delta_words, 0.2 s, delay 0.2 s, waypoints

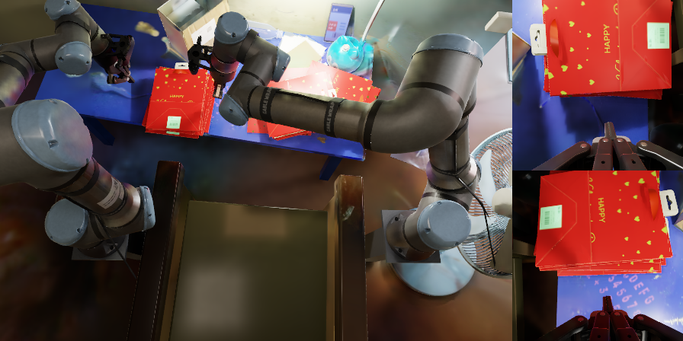R -123 977 586, -21 98 4, 15 0 99, 0. L -406 980 630, 21 98 -4, -15 0 -99, 0. Camera 1258, 0 95 31, 100 0 0

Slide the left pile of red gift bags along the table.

R down 8 near 2 tipaway 0 L down 7 ccw 1
